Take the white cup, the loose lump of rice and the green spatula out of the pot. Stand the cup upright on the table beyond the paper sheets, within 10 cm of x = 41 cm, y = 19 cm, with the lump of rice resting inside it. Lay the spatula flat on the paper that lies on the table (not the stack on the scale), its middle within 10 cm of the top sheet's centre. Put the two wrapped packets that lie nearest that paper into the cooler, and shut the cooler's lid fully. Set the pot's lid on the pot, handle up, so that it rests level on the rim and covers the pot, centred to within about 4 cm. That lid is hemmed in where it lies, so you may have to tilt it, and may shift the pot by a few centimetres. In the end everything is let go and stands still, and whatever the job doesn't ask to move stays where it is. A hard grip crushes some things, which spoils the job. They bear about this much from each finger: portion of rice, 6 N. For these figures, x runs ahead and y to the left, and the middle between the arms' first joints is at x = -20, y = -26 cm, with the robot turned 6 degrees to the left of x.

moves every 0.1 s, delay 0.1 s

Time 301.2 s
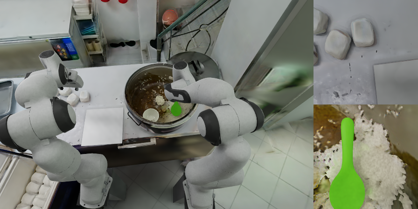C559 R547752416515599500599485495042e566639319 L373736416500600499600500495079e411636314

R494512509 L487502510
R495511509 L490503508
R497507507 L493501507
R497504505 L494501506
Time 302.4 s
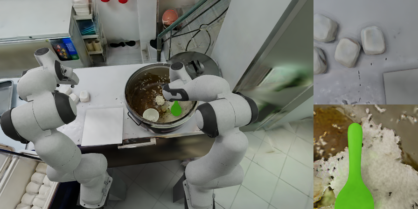C559 R543759421515599500599485495042e565643327 L365738422500600500600500495079e409638321

hold
R500514506
R499528510500500502500
R499534512
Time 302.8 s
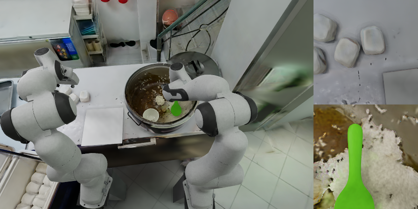C559 R543764423514599500599486495042e565645330 L365738422500600500600500495079e409638321

R500532510501500502500
R499526508501500501500
R498526506500500502500
R499517505
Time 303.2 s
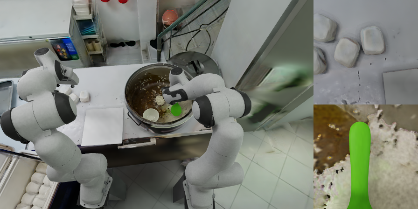C559 R543775426512599501599488495042e565650338 L365738422500600500600500495079e409638321

R501511504
R500510501
R499515500
R500514501
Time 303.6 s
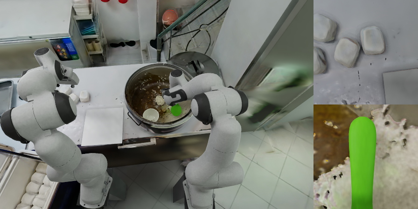C559 R543781427511599500599489495042e565653343 L365738422500600500600500495079e409638321

R500508502
R500505501
R499507500
R500508500
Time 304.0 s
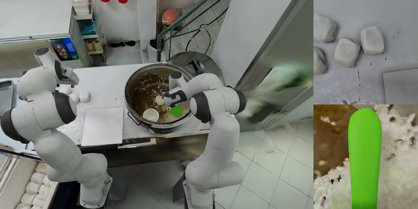C559 R543785427511599501599489495042e565655345 L365738422500600500600500495079e409638321

R501507501
R500504501
hold
hold
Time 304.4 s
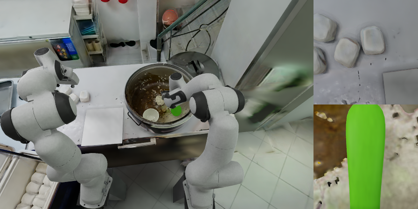C559 R543788427511599501599489495042e565657347 L365738422500600500600500495079e409638321

R500500501500500500460
R501500501500500500460
R500500500500500500474
R501501500500500500474
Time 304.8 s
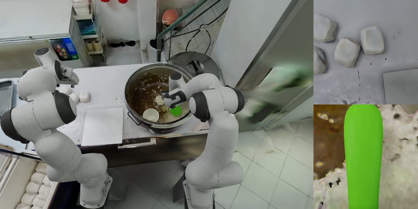C559 R542788428511599501599489495026e565657346 L365738422500600500600500495079e409638321

R500500500500500500474
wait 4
R500485500
R500470500
R500458499
R499471499
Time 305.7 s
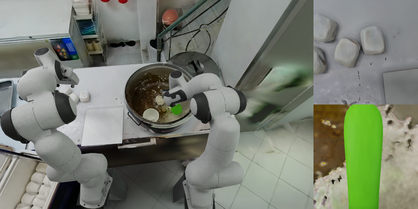C559 R543780428511599501599489495026e565654344 L365738422500600500600500495079e409638321

R493480495
R487478496
R484464496
R490474496
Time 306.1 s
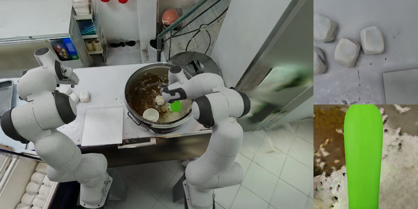C559 R540770427511599501599489495026e565649337 L365738422500600500600500495079e409638321

R484486495
R475491494
R467483493
R468479491
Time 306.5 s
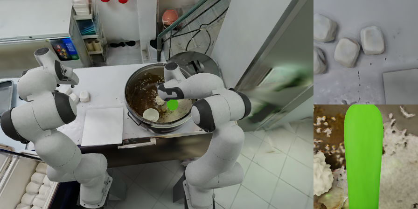C559 R532763425511599501599489495026e563646333 L365738422500600500600500495079e409638321

R471483492
R471487493
R469486493
R469484492
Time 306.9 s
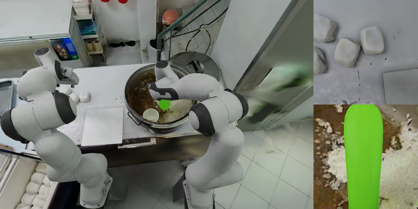C559 R519756422511599501599489495026e560645330 L365738422500600500600500495079e409638321

R470484492
R470484492
R470485492
R470485493
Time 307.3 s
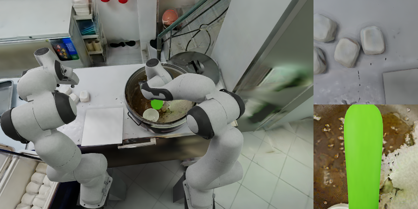C559 R507750420511599501599489495026e557645328 L365738422500600500600500495079e409638321

R469486492
R468486492
R469487492
R469488491499499500490
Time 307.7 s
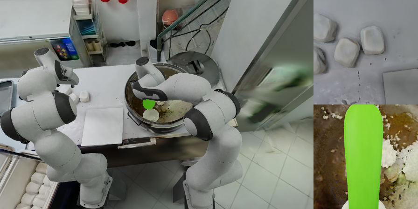C559 R494744416511599501599489495026e554645328 L365738422500600500600500495079e409638321

R468490490499498500490
R468492490
R468493489500498500490
R468494489500496500490
